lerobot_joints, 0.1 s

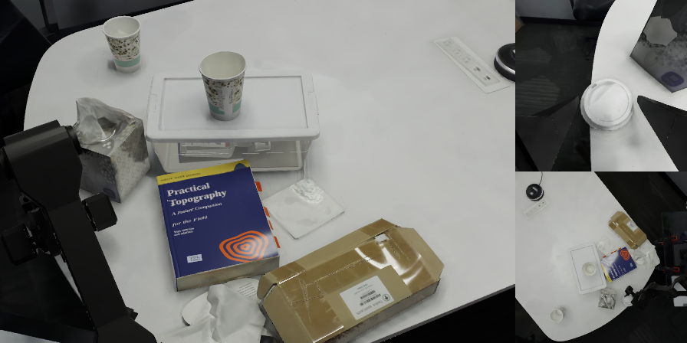R joints 42 141 57 38 0 0, 356 315 33, 52 45 -72, 66 -75 1, 86. Camera -247 -179 922, 67 14 -73, 20 -98 0
{"j1.pos": 41.6, "j2.pos": 141.0, "j3.pos": 56.9, "j4.pos": 37.7, "j5.pos": 0.5, "j6.pos": -0.1, "grip.pos": 100}

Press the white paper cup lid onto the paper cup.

{"j1.pos": 41.6, "j2.pos": 142.1, "j3.pos": 58.0, "j4.pos": 37.9, "j5.pos": 0.4, "j6.pos": -0.2, "grip.pos": 100}
